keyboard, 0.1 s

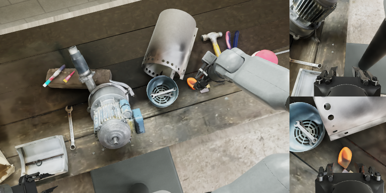R 237 1001 333, -14 98 11, 60 0 80, 56. L -320 877 -72, 46 87 18, 37 0 -93, 40. Camera 1073, 0 97 26, 100 0 0

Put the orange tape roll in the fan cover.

-
